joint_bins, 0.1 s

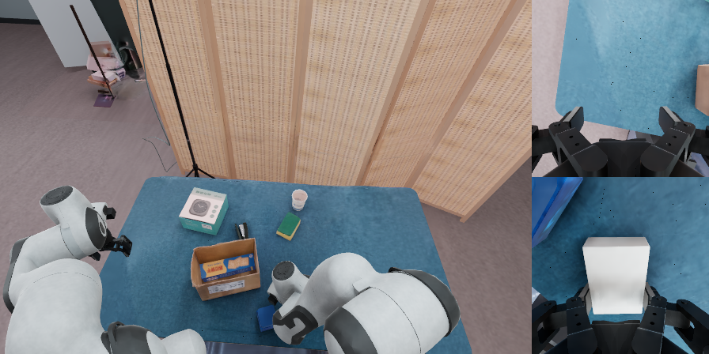R joints 31 1 -2 -168 -20 153 -58, 231 -134 22, -14 -26 -95, 88 -47 0, 52. L joints 34 -26 6 -147 3 121 -21, 300 507 277, 0 0 -100, 23 -97 0, 85. Camera -48 -10 1129, 65 4 -76, 8 -100 1

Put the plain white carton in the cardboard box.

128 126 128 127 129 127 128 35 128 128 128 128 128 128 128 254
